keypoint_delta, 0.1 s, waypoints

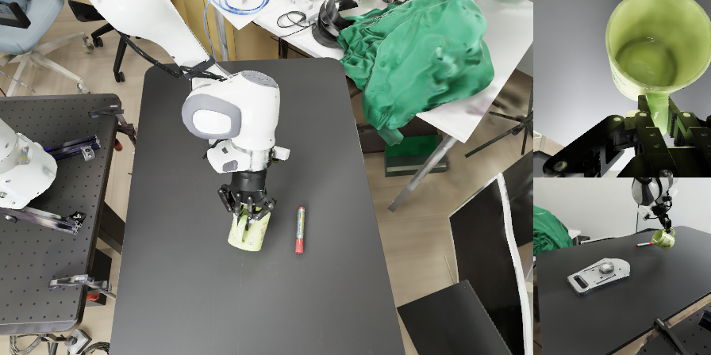R -48 784 284, -11 86 -49, 94 -8 -34, 18. Camera 927, 0 89 46, 100 0 0

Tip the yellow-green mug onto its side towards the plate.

R508520556508466450476470465
